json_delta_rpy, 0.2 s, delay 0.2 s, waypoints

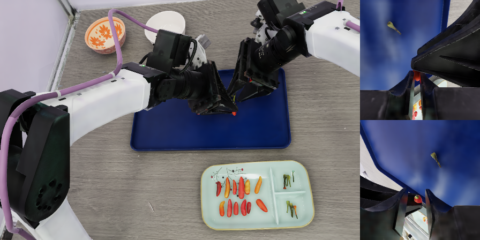R 394 44 66, 5 64 -77, -2 -77 -64, 27. L 361 57 63, 32 -61 -72, 1 -76 65, 9. Camera 0 0 704, 44 22 -87, 10 -97 -20

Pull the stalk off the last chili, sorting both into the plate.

{"right": {"position": {"x": 1.1, "y": 0.3, "z": 0.6}, "rotation": {"roll": 0.9, "pitch": -0.3, "yaw": 0.0}, "grip": 0.00}, "left": {"position": {"x": -0.4, "y": 0.1, "z": -0.4}, "rotation": {"roll": 0.4, "pitch": -0.4, "yaw": 0.0}, "grip": 0.08}}
